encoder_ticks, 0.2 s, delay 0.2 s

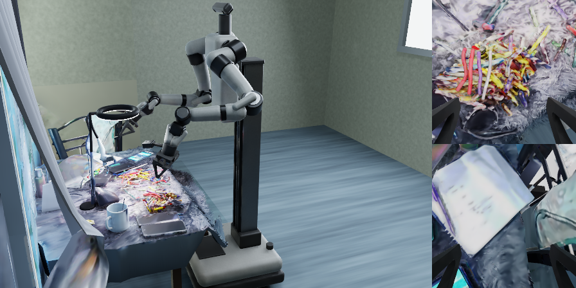R joints 20 14 -2 -122 -5 51 0, 526 -237 150, 73 -11 -67, 3 -98 20, 89. L joints 20 57 10 -126 9 60 -43, 417 331 136, 27 -20 -94, -55 -83 1, 88. Torso joints 720. Base. Camera 702 1909 835, -29 -89 -34, -95 31 0
2277,2206,2029,665,1991,2632,2048,89,2279,2697,2158,612,2147,2731,1559,88,720,0,0,2048

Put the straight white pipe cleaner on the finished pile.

2277,2206,2029,665,1991,2632,2048,89,2292,2704,2168,600,2151,2730,1561,90,720,0,0,2049
